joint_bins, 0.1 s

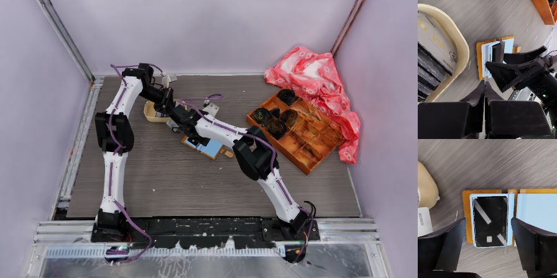R joints 47 133 107 -46 32 77, 393 30 33, 57 -16 -81, -52 -83 -20, 78. L joints -8 146 137 -76 49 13, 453 120 92, -4 -76 -65, -38 -59 71, 1. Camera -158 -29 966, 49 1 -87, -1 -100 -2

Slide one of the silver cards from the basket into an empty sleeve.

128 128 128 128 128 128 225 128 128 128 128 128 128 0
